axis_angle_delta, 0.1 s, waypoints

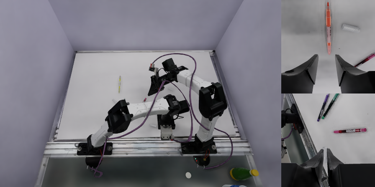R 300 -20 133, -11 83 -55, 54 -41 -73, 9. L 150 -100 77, -9 1 -100, -1 100 1, 36. Camera -167 45 951, 49 -1 -87, -1 -100 0

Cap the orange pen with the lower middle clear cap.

right position: 0.0 0.0 0.0; rotation: -0.90 -0.27 0.35 0.5; gripper: 0.0
left position: 0.0 0.0 -2.5; rotation: -0.45 0.10 0.89 1.1; gripper: 3.7
